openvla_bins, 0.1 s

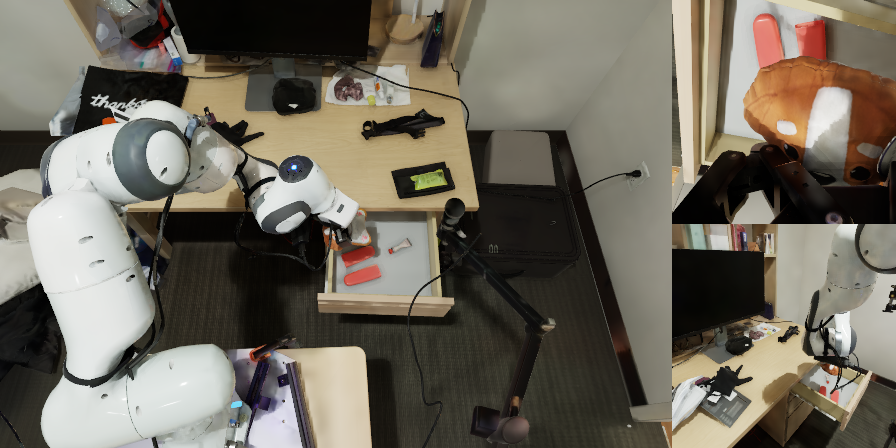R 30 20 1165, 33 39 86, -20 -86 47, 60. Camera 1080, 0 -45 -89

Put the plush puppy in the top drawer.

135 133 132 128 127 128 57
